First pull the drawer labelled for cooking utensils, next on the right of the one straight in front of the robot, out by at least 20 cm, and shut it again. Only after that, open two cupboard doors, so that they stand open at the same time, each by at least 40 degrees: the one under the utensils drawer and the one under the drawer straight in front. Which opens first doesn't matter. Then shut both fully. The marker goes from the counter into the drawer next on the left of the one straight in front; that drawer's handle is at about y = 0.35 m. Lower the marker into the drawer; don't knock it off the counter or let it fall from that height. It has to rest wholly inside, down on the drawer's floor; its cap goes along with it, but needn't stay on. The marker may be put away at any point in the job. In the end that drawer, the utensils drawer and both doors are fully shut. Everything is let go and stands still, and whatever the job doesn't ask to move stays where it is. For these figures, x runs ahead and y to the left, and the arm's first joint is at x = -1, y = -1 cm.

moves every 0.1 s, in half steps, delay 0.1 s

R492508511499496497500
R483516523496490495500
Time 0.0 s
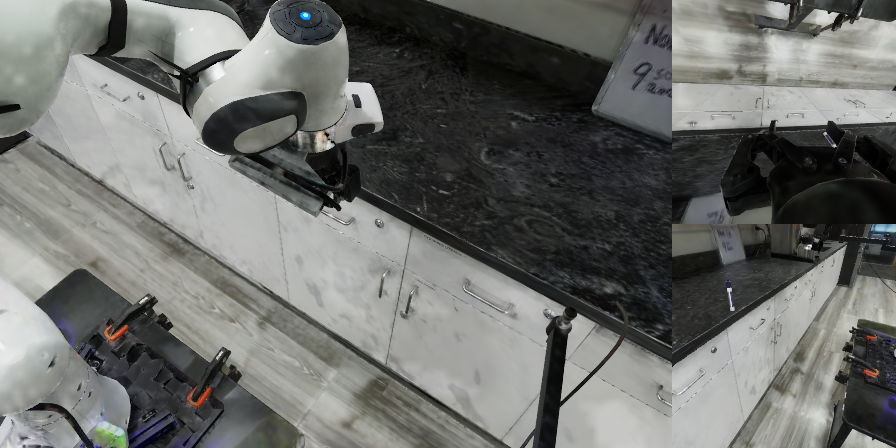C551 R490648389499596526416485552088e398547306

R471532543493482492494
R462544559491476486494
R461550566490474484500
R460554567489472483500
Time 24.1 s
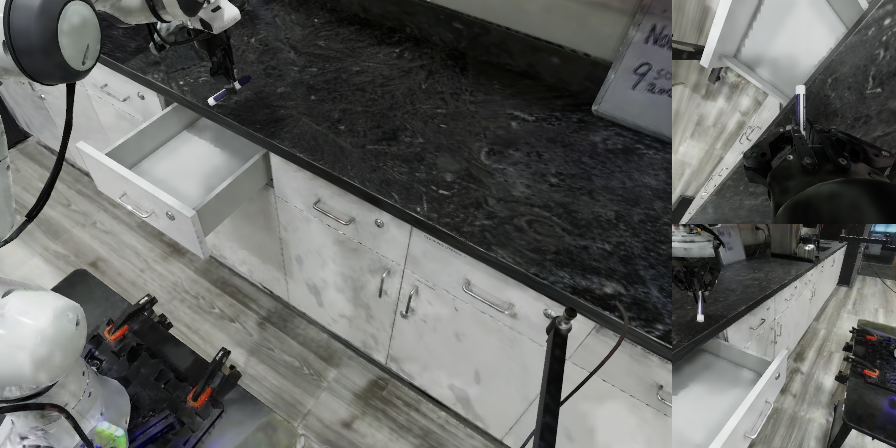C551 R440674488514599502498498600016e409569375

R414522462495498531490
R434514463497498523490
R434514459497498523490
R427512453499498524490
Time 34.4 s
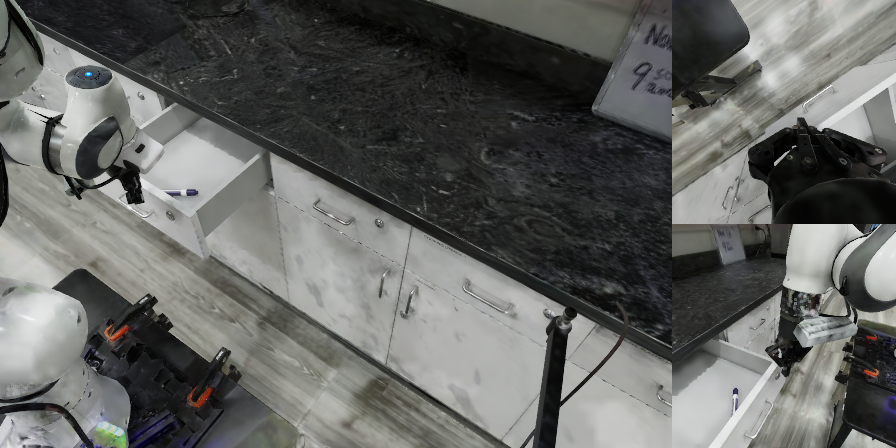C551 R393707433492599514464485592000e398554355

R505586503521480473500
R503578508518482478500
R506572519516484482500
R511566531514486482500
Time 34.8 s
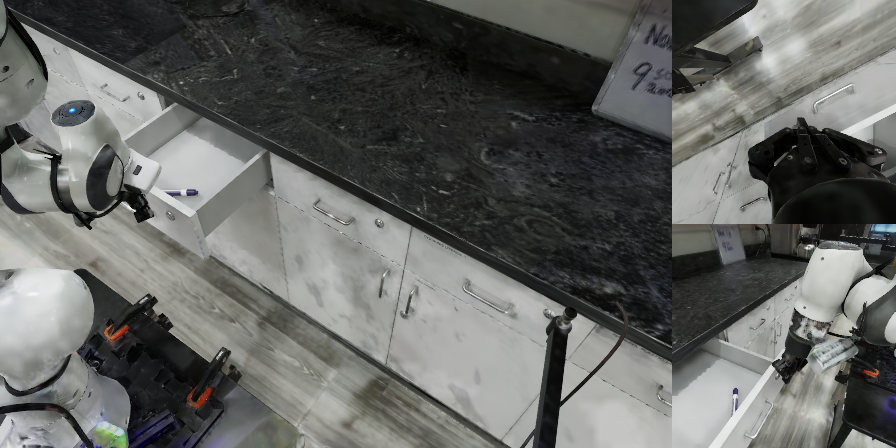C551 R395717432504598521454483587000e391560364

R516544542512490486500
R516530547511490488500
R514516546510492489500
R514508543507494490500
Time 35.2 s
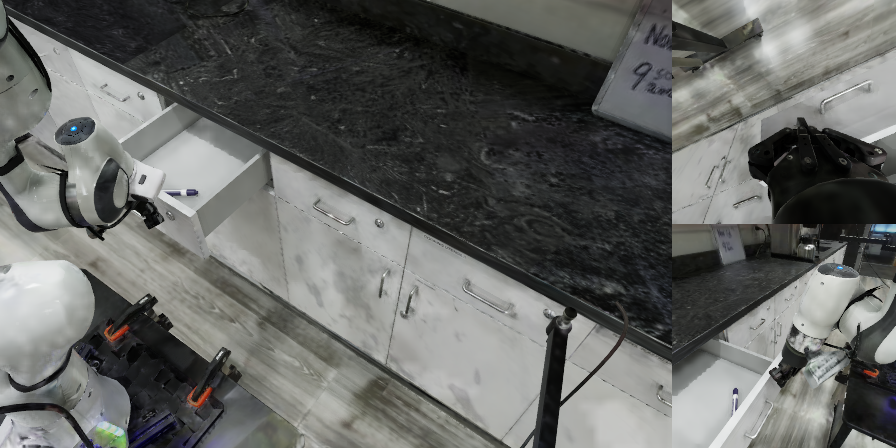C551 R398724436510596524450484585000e385567372

R517506545509494487500
R521506550509494482500
R534508565511494474500
R545510578514492469500
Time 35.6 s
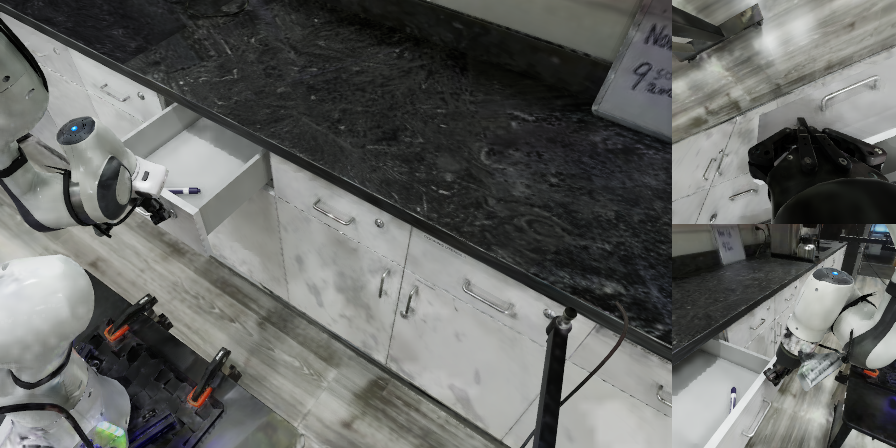C551 R401725440515595526448485584000e380570374

R554514591515492463500
R563518600515492458500
R557518590515492463500
R559520594514490460500
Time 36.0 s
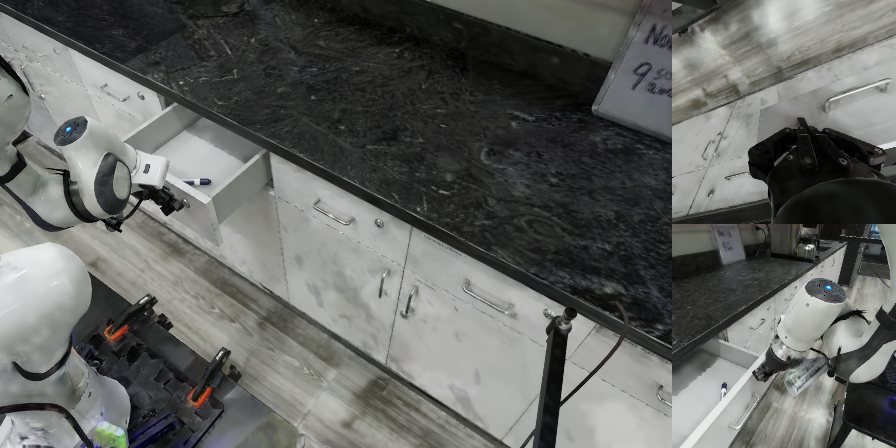C551 R407726447527592530445489583000e368576376

R561520595515490458500
R557516589513492462500
R562514593515492458500
R565512595513492457500
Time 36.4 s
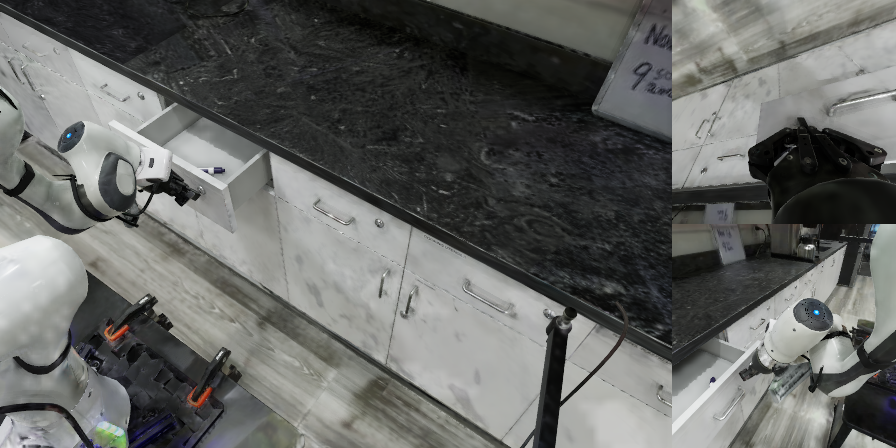C551 R416728459543583535441496581000e353592378

R559512590512492459500
R563510591514492460500
R564508594515494458500
R559506585514494464500
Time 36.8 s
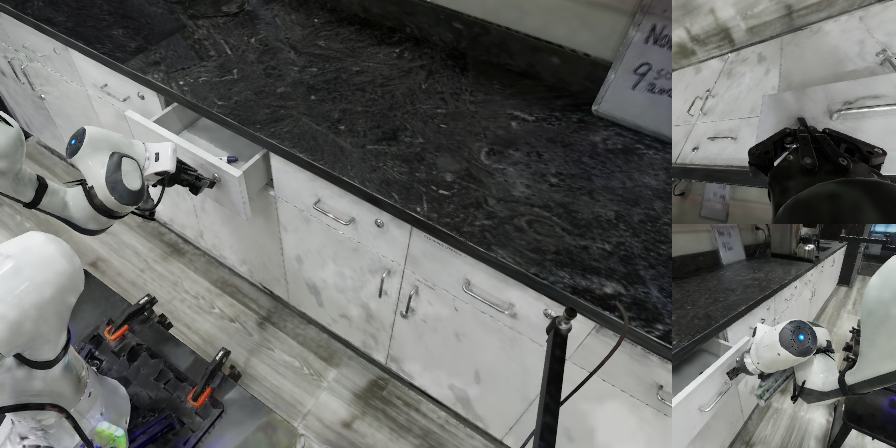C551 R424728469556573540439503579000e344608378

R560502583511496470500
R556498579509496478500
R550496569507496486500
R545494560506498492500
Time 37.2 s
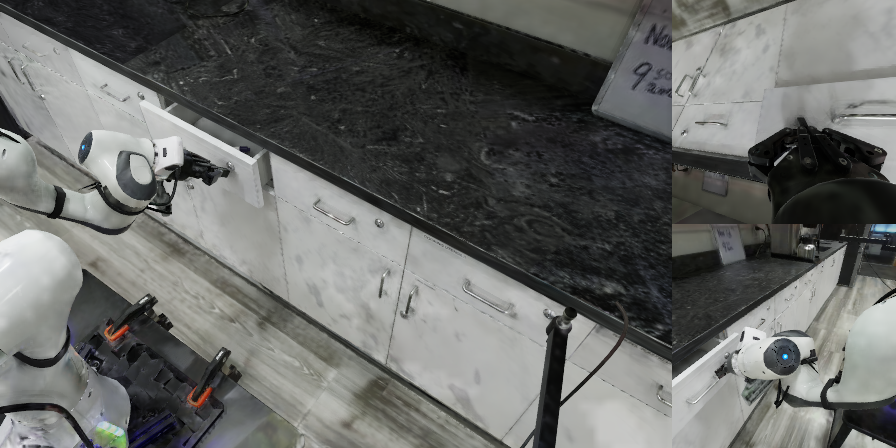C551 R431728479565563543439509578000e340623378

R540496553
R533498544
R530500538
R525500534
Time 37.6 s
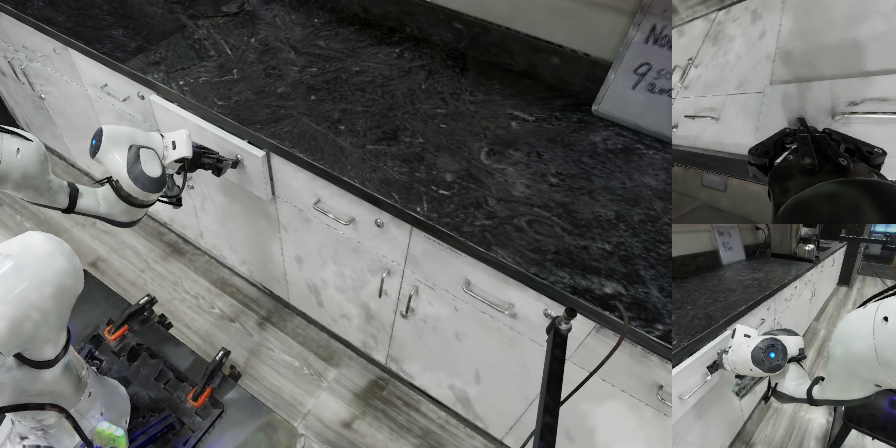C551 R436727485566560544439509579000e343627381

R523502530
R522502527
R522502527
R522502527
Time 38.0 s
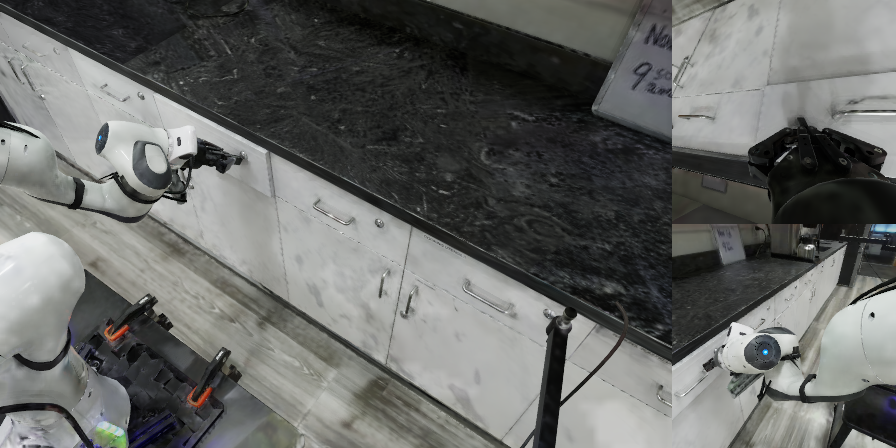C551 R438726488566560544440507579000e345628383

R519502524
R517502520499494497500
R512502515497494496500
R510502512496494498500
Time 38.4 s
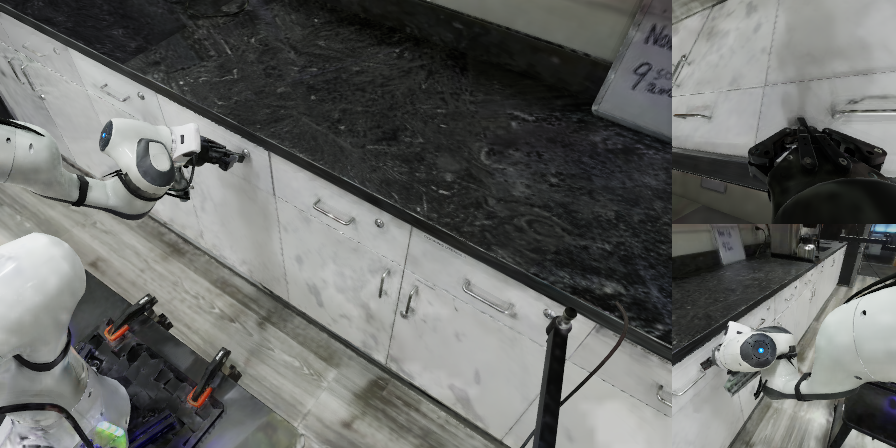C551 R439726489566560545440507580000e346628384

R511502510
R509502509
R509502509
R507502508
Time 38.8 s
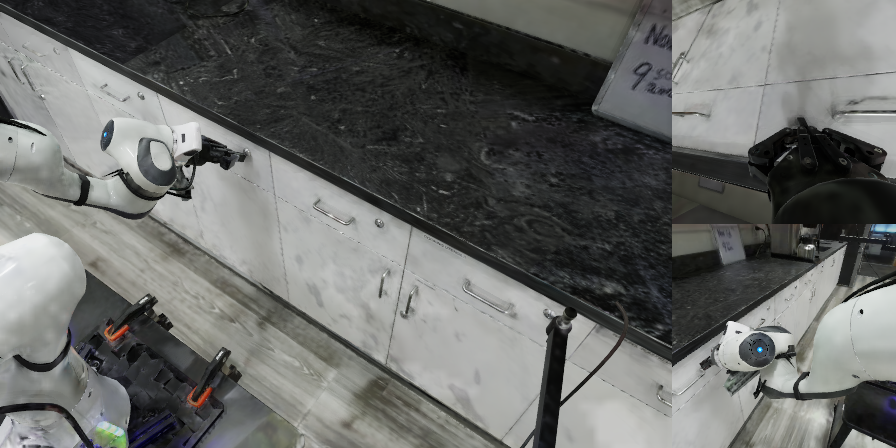C551 R439726490566560545439509579000e347628384

R505502507
R505502507
R505500507
R505500507
R505500507
R505500507
R505500507
R505500507
R505500507
R490490493
R473480479
R455466461
R436452442
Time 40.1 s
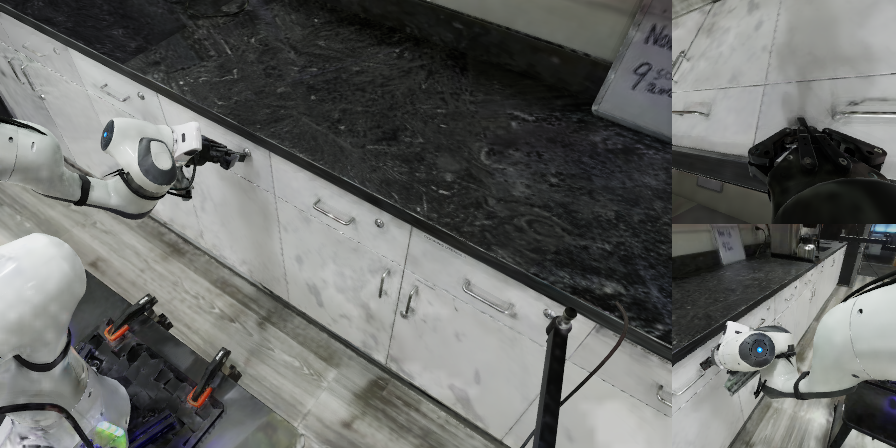C551 R439726490566560545438509578000e346628383

R422448421
R433460425499502506500
R463460411496506516514
R495458402492512525505
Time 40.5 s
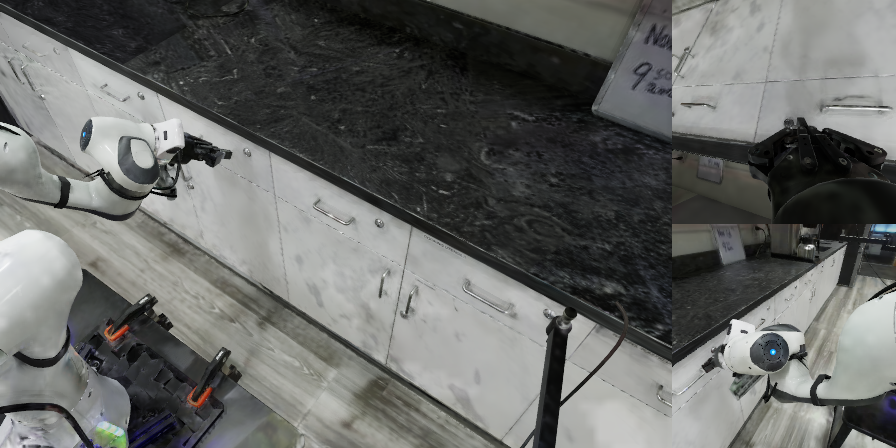C551 R431720485566559546437511577001e340623378

R511460406491512529500
R517460403486510536500
R517466403485508542506
R517466403483506545506
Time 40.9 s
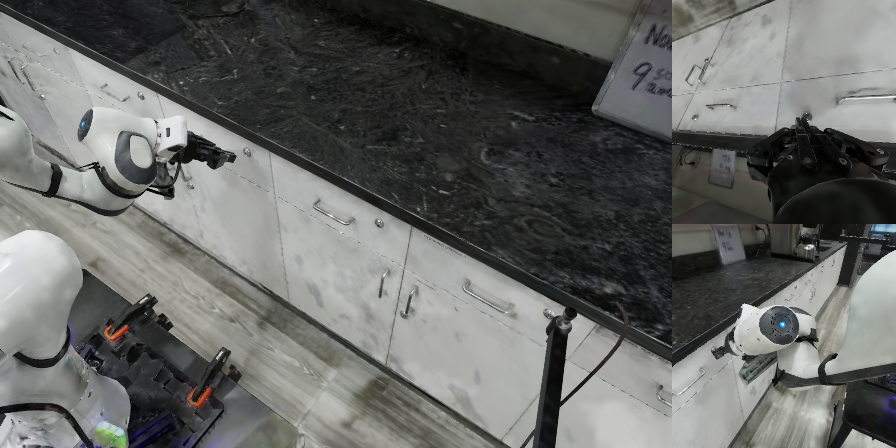C551 R438714476565565540441509580005e344609378

R514464404481506549510
R512462404483506550506
R504460405483506550500
R501462403483506550506
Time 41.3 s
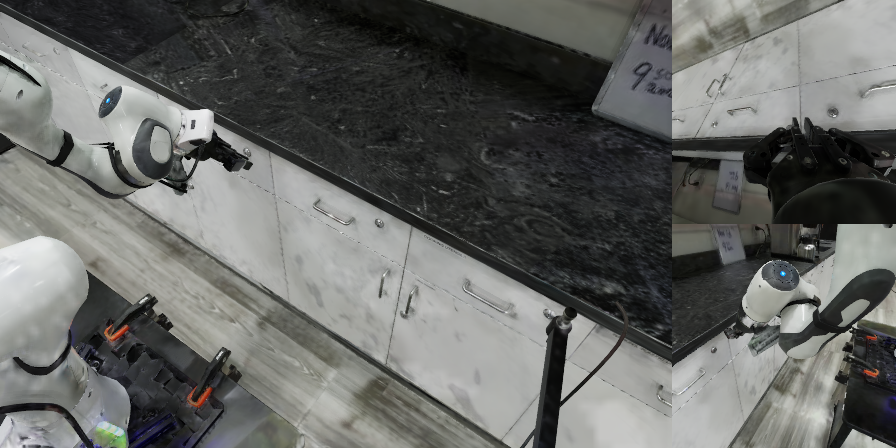C551 R448708465556577531445506583017e361588380

R496462403483504550506
R494462407483504550505
R494460407484504548506
R495458410484504548506
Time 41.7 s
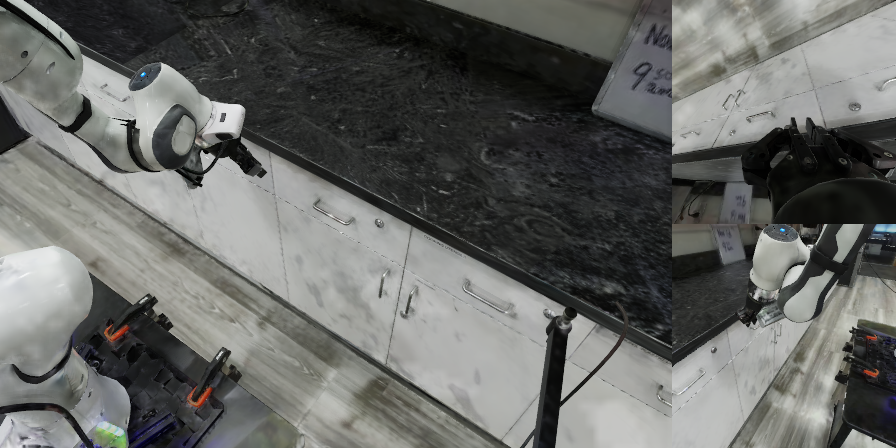C551 R456704455544587523449503586023e379572377

R494458411485504546500
R495458414486502544506
R497458415486502544506
R497460419487504543505
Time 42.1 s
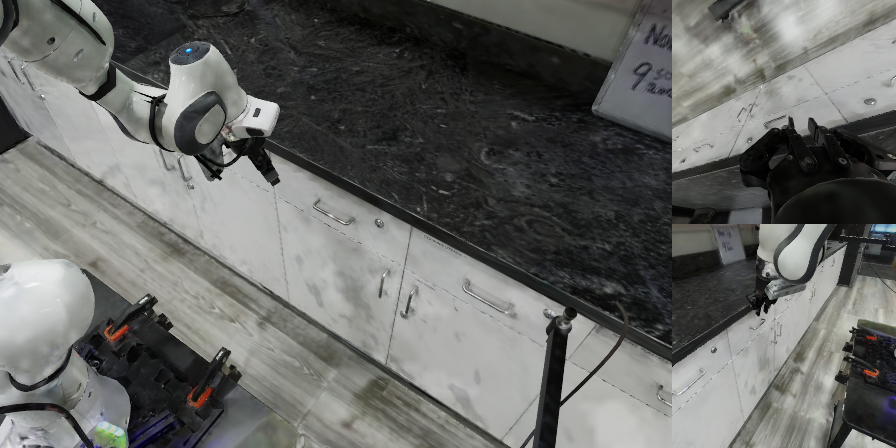C551 R465697442526596513453501588033e397561365

R500464426489506542500
R502466431492508541500
R502472440496510538500
R509484444506514532505
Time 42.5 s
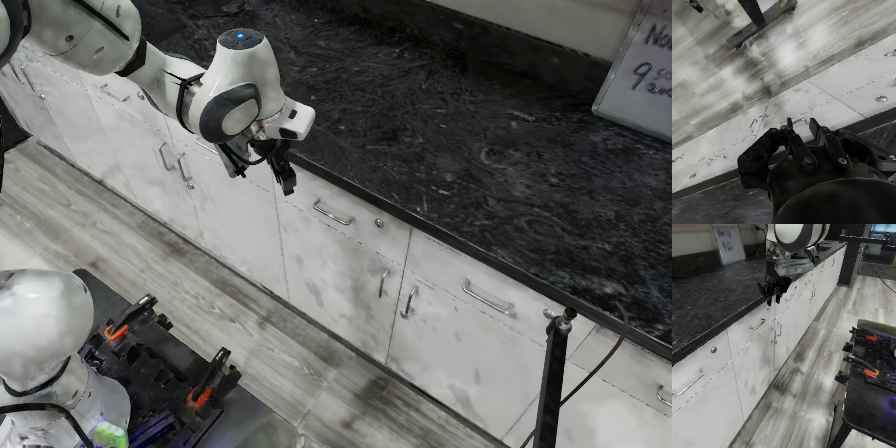C551 R474691430510599506457499590035e406556356

R515494449516520526505
R512504456518520521500
R514508456521524520500
R514510456526526520500
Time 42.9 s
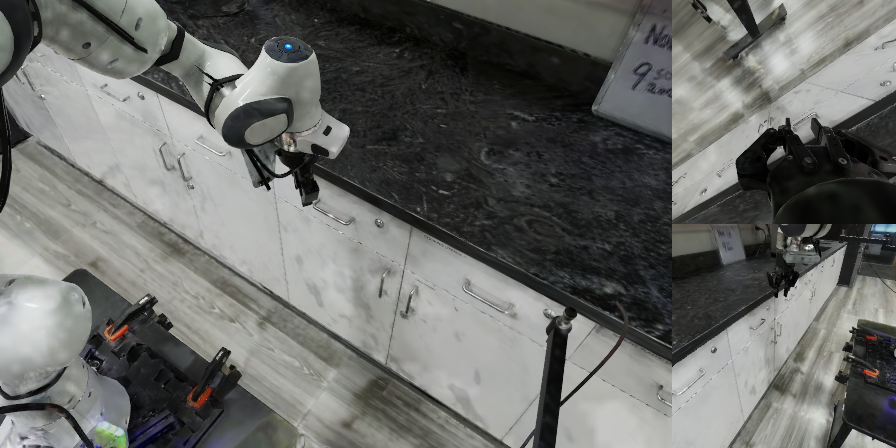C551 R484689421501599511467490594040e411555353

R511510461525524517500
R518510457526524516500
R522510457528526515500
R518510462527524514500
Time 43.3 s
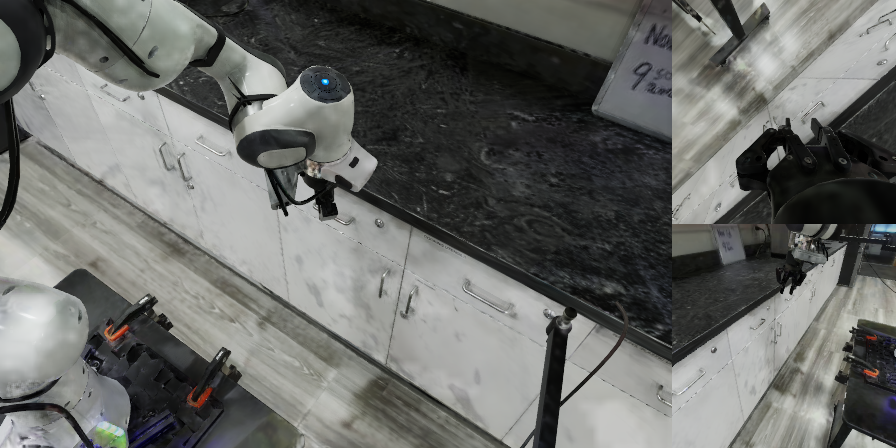C551 R493689414497597522481477595040e416555351

R523510460527526514500
R526512459526526516500
R521514468524524515500
R528516467526526516500
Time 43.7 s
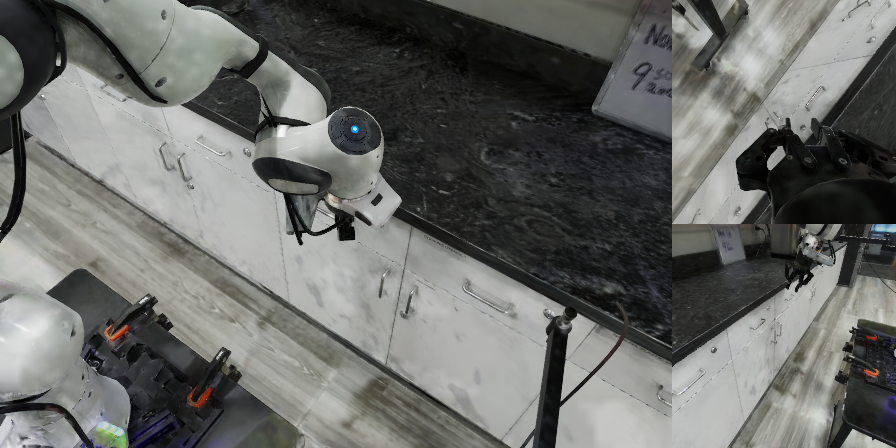C551 R502689405497593536495464593040e420555348

R535518471526526516500
R533520476524524515500
R541522474524524515500
R545522474526526516500
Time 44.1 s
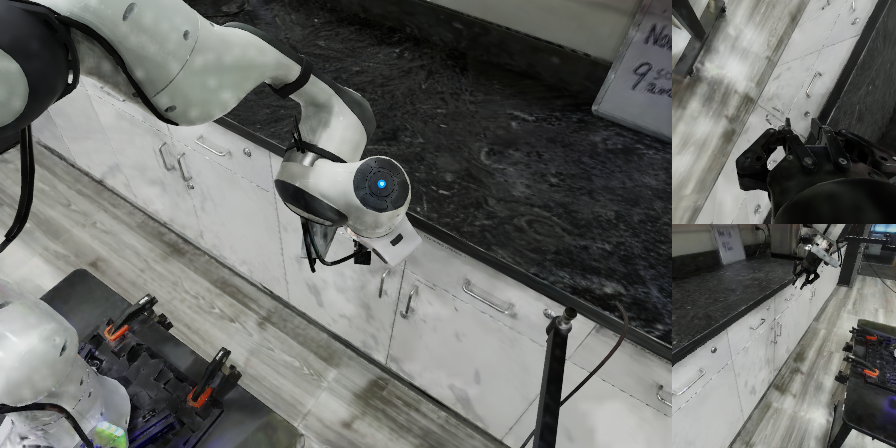C551 R511689397498588548509453588040e425556346

R541522478524524515500
R546526477524526515500
R550530479525526513500
R547532484524524510500
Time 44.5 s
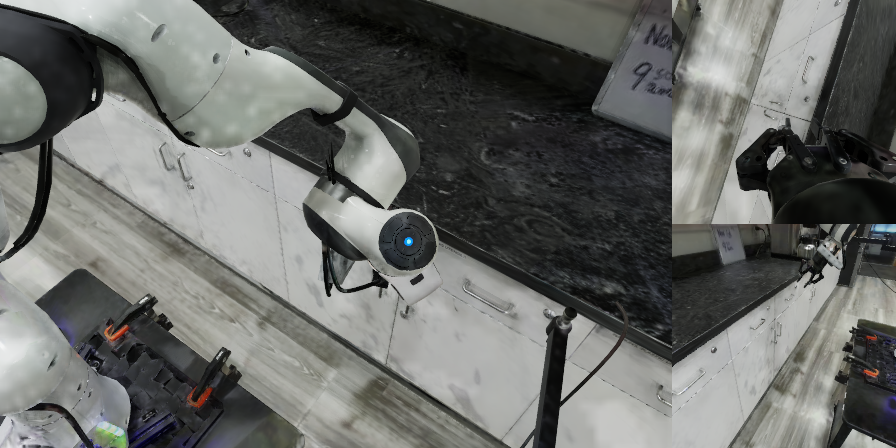C551 R521689389502581558523443579040e431559346

R549546487521522502500
R551560493520522497500
R554570496520522492500
R533562506515516497500
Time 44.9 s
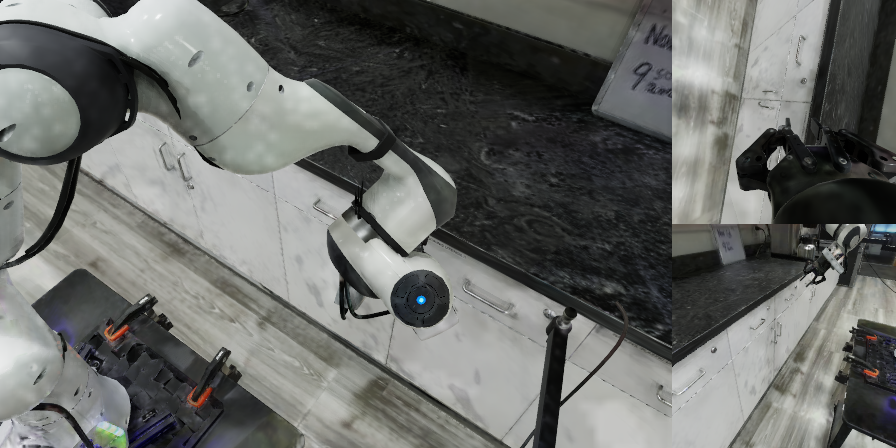C551 R532692383511574566530434569040e439563346

R536566505514514494500
R543566504516516490500
R552570500518520487500
R538562502516516490500
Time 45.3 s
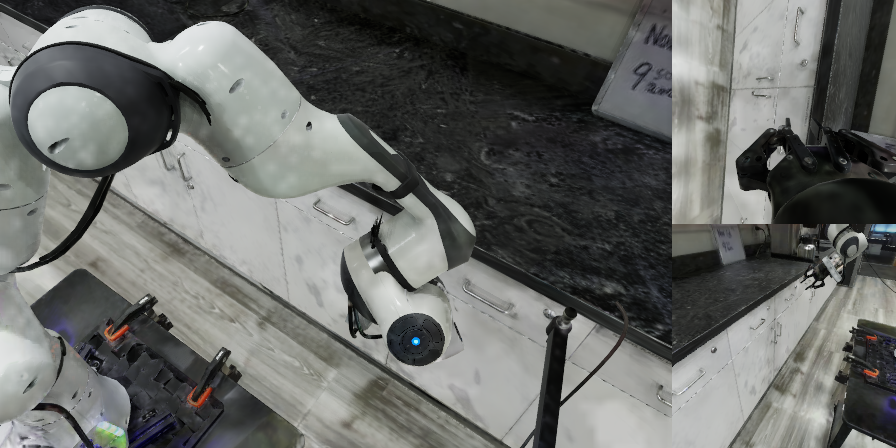C551 R541699380522568570531427561040e446569348

R538568500516516490500
R545568501517516489500
R555572499518520487500
R539564502515516492500
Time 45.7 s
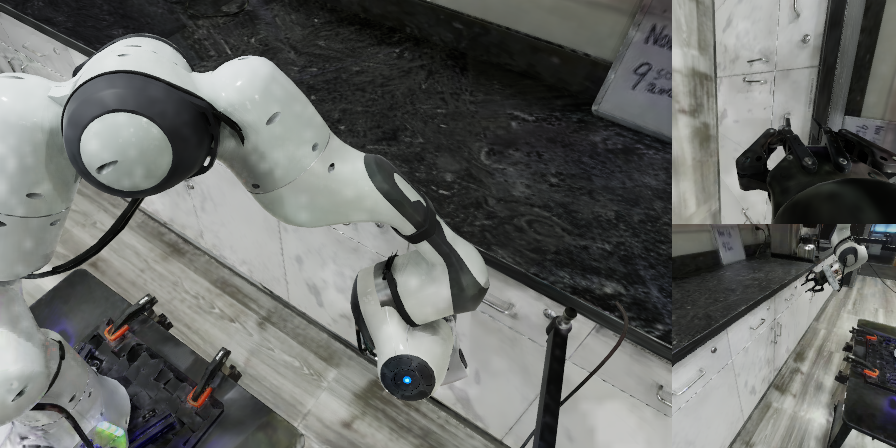C551 R550705376533560572529420553040e453577348

R542568502516516490500
R546570502517516489500
R556574500518520487500
R538566504515516492500
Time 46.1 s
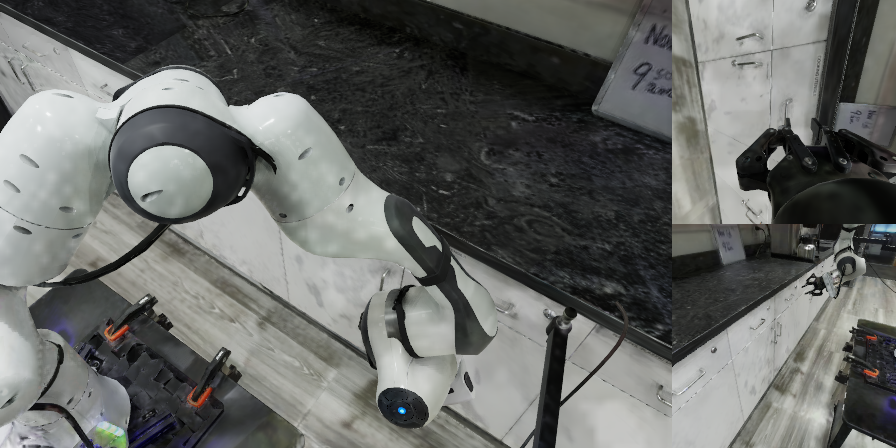C551 R559712373544552573526414545040e460585347

R536566526512512495500
R531562545510508498500
R531556557509506500500
R526554559508504502500
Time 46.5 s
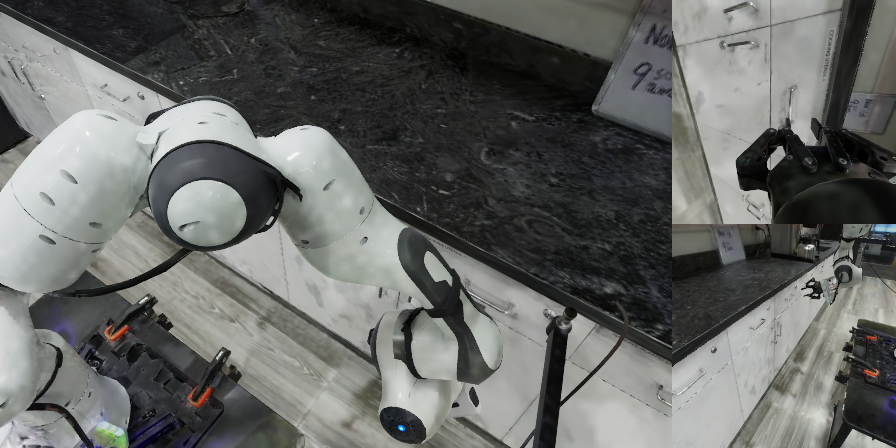C551 R567718372551545573524411539040e466594347

R516550547505504503500
R510546541504506505500
R503542538503506506500
R499538536503506508500
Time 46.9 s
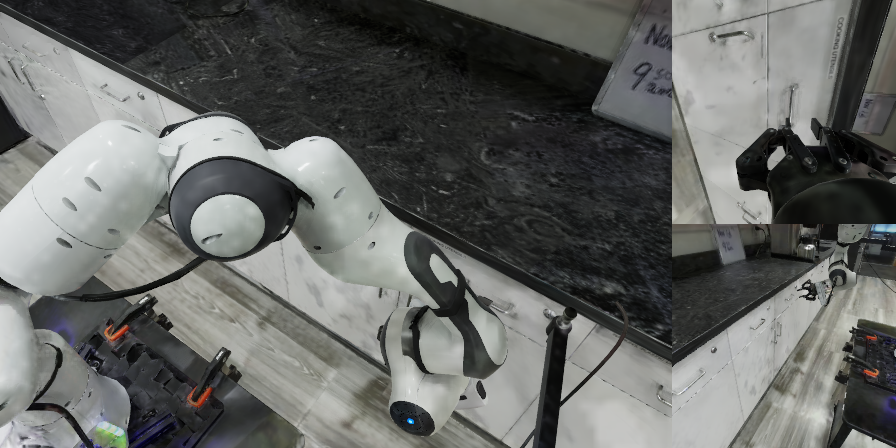C551 R572722377552543574521410537040e468600348

R498538535503506508500
R496536534503506508500
R496538534502506510500
R494538533502506510500
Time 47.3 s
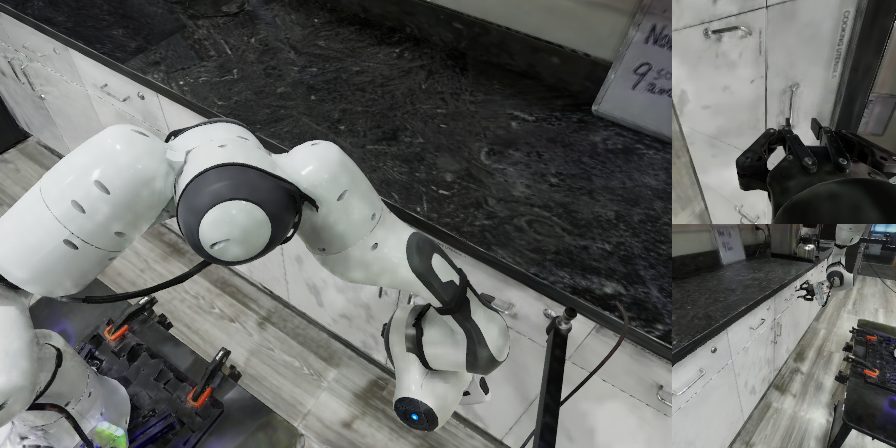C551 R574723379552542574520409537040e468603348

R491536529502506510500
R489532526502506510500
R484530521503506511500
R484528518503508511500
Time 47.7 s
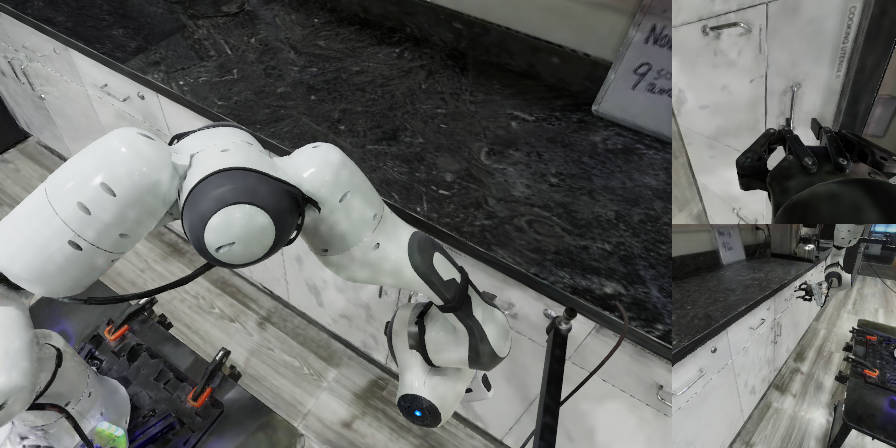C551 R575724381552542574520409537040e469604349

R484528518503508511500
R483526520503506511500
R482524518502504510500
R487516511501504507500
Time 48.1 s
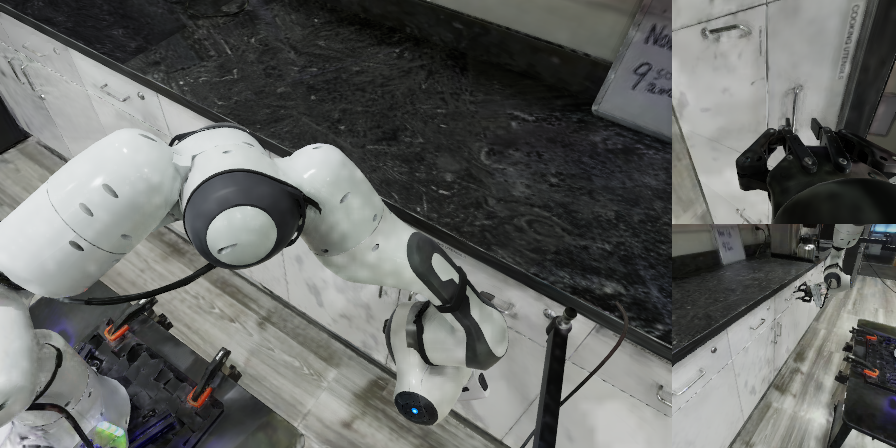C551 R574726382552542574523410536040e469605349

R493508505
hold
hold
hold
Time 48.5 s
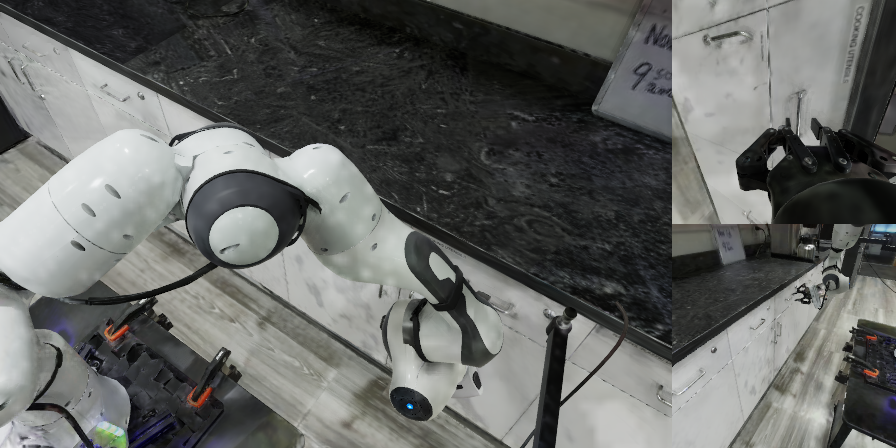C551 R573728384553543573525410535040e469606350

R499496497
R499496497
R499496497
R498496499
R498496499
R497496501
hold
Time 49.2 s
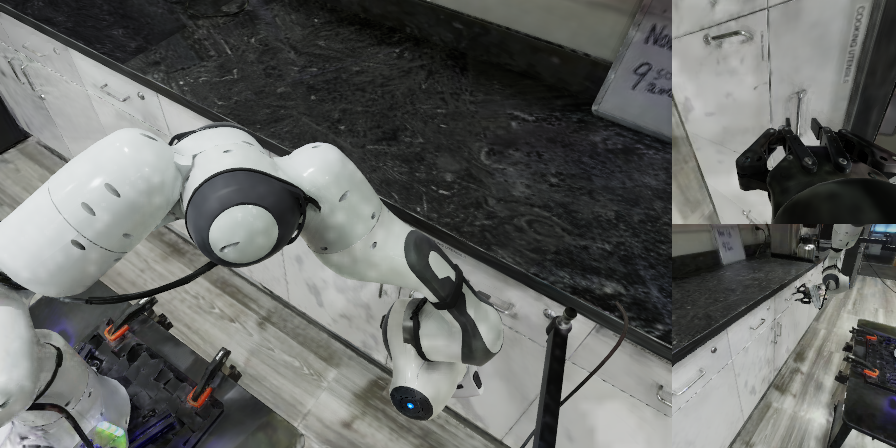C551 R573728383553544573525410536040e469606350

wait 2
R509506514
R521516529
R526522536500500500493
R531528541500500500493
R526528532500498500495
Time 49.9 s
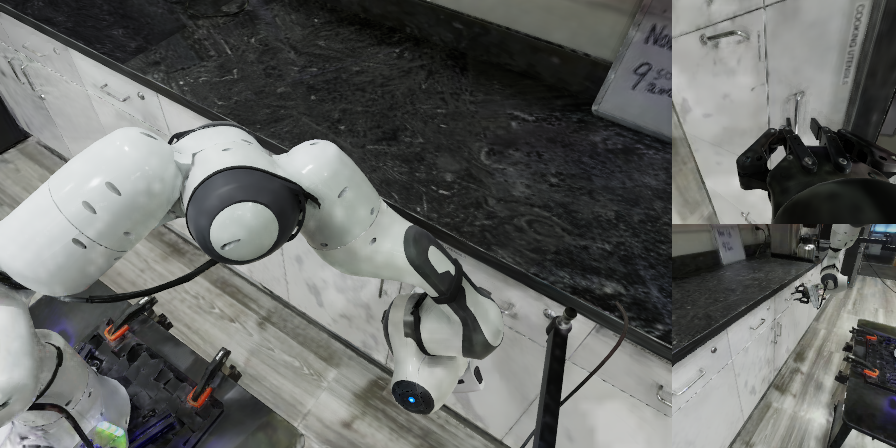C551 R574728386553544573525410536036e468606351

R522528518
R518524509500500500467
R516520504500500500467
R514516503500500500470
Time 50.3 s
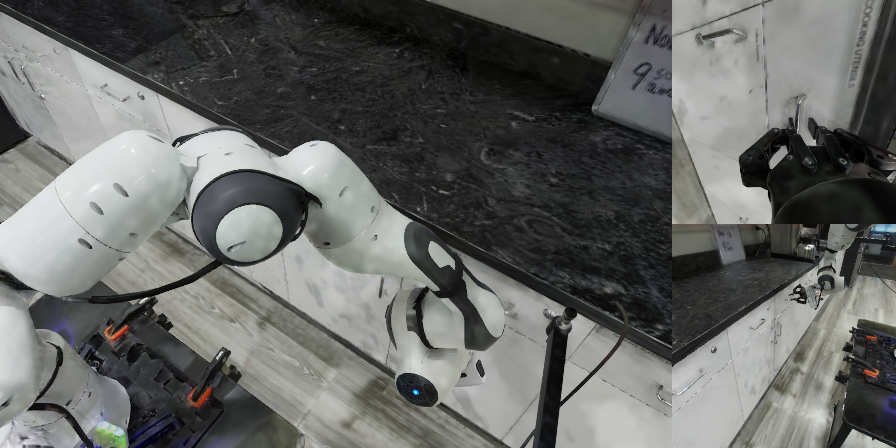C551 R576729389552544573526410536026e469609352

R514514503501500498479
R513508505501500498488
R515504506501500498492
R515504506501500498492
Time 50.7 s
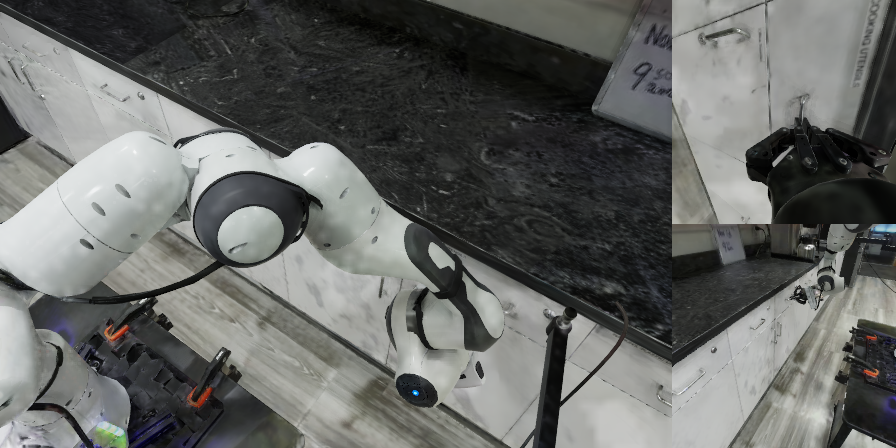C551 R575731389552545573526411537008e469609352

R515504506501500498492
R515504506
R515504506
R515504506
R515504506
R504504488
R490504472
R473504448
R457504423
R442504404
R430502387
R423502376
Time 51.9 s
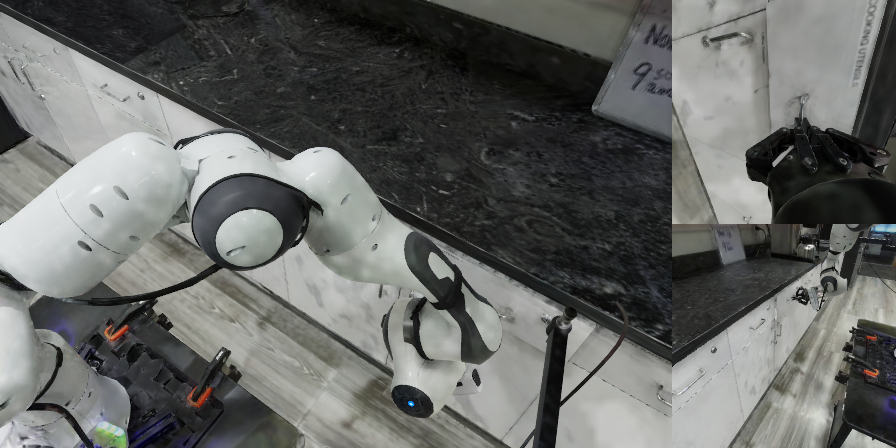C551 R573731385552543574525410534008e469608351

R421502375
R419502374
R419502374
R423502379
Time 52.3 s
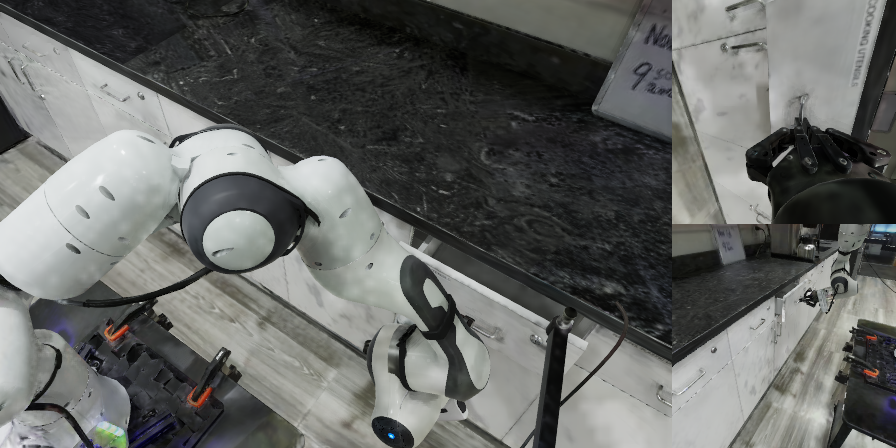C551 R564731373552542574525409534008e469603346

R423500379
R423500379
R426500382
R425500380
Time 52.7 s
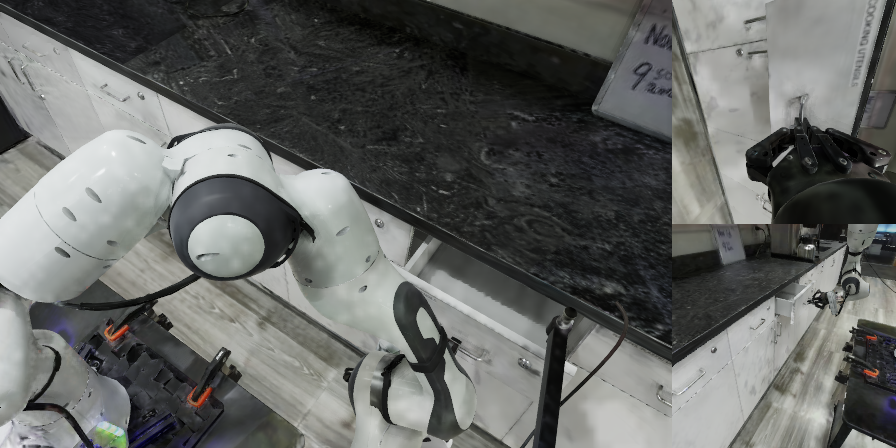C551 R556730362552542574525409534008e470600342

R426500382
R429500389
R443500407
R451500416
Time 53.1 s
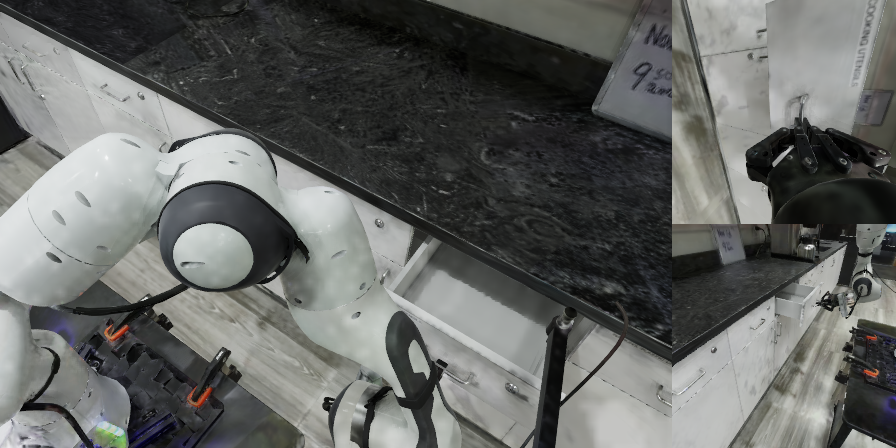C551 R548730350552542574525409534008e470597337

R459500427
R464500434
R470500441
R480500456
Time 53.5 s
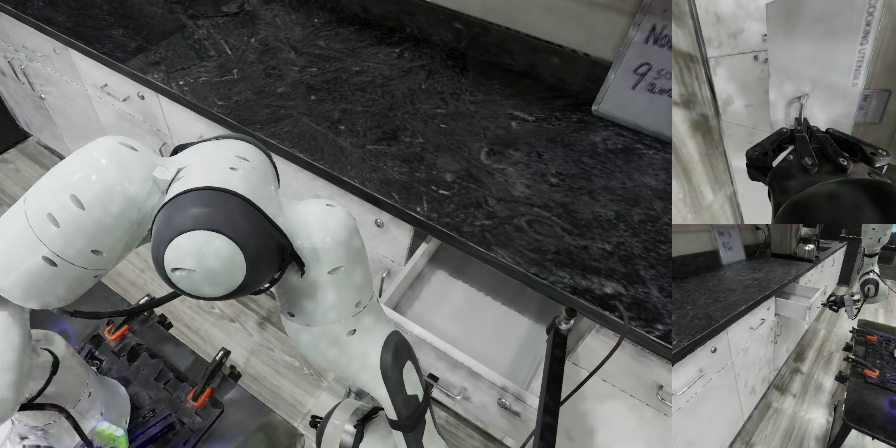C551 R543730344552543574525409534008e470596335

R487500468
R496500478
R499500484
R502500488
R505500491
R505500491
R505500491
R505500491
R505500491
R505500491
R505500491
R505500491
R505500491
R505500491
R505500491
R505500491
R505500491
R505500491
R519500512
R533500533
R550500555
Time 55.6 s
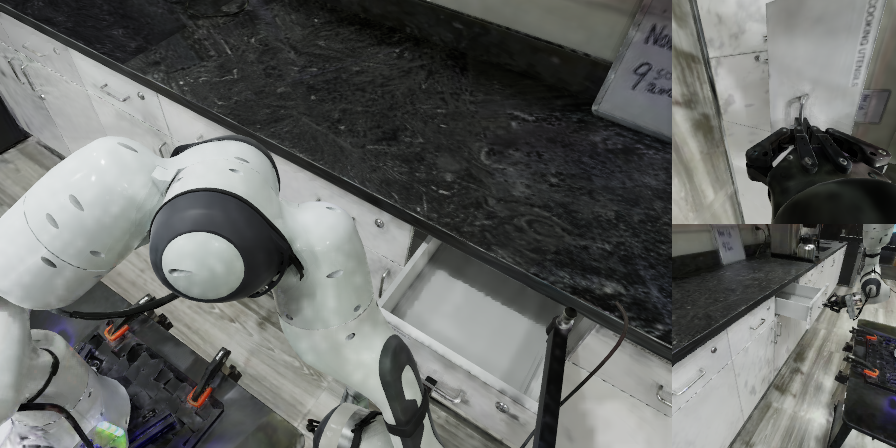C551 R543730343552543574525410534008e470596334

R564500576
R573500590
R563498578
R563498578
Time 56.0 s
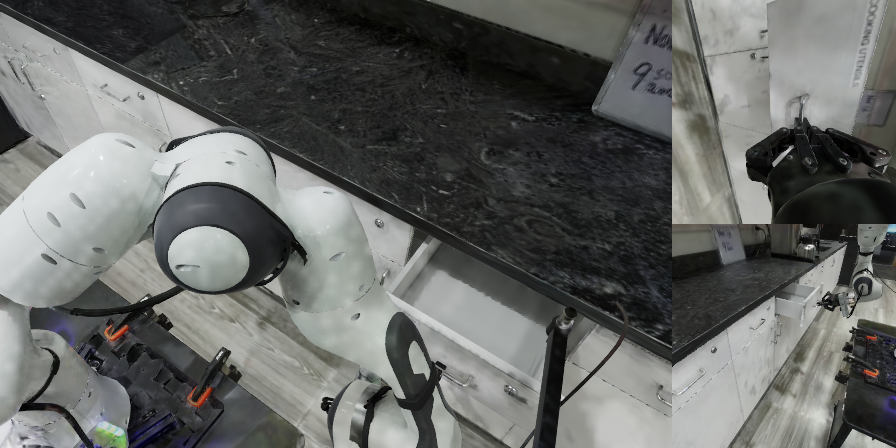C551 R549730352552544573526410536008e470596337

R561498577
R564498581
R556498570
R558498575
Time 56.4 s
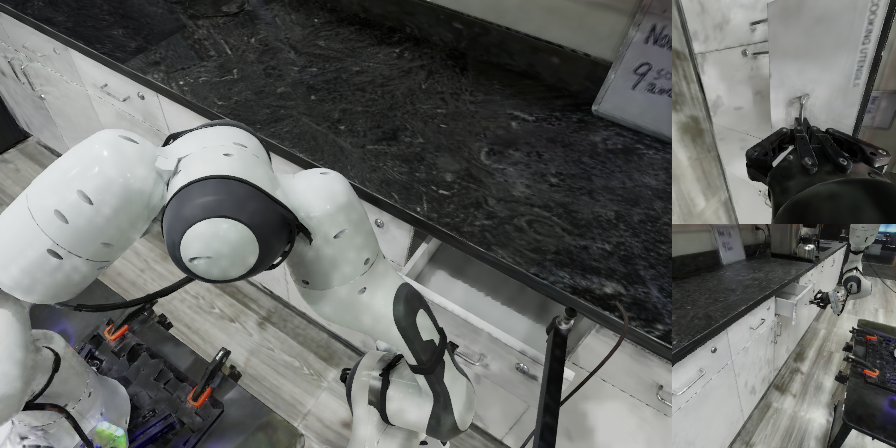C551 R556731362552545573527411537008e469598341

R561498582
R565498588
R557498577
R559498578
